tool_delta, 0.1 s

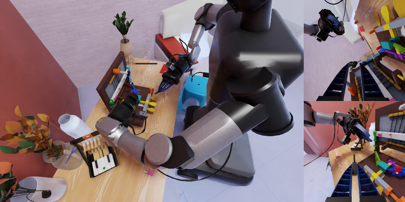R 50 589 482, -63 21 -75, -72 21 67, 12. L -90 557 439, 32 25 91, -52 85 -5, 29. Camera 796, -1 83 56, 100 1 0

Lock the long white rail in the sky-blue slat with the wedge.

R500500500500500500488 L508493503498513511499
